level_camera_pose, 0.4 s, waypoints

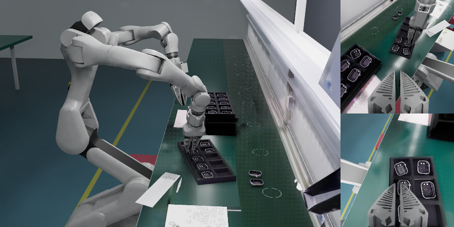R 93 837 1783, -12 94 33, 98 5 19, 13. L 63 679 2027, 20 93 -32, -84 0 -54, 13. Camera 870, 0 34 94, 100 0 0
R523709696488594533598505519013 L516670757520593468416500446013

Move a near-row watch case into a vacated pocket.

R523711696488594533598505520006 L516670757520593468416500446014
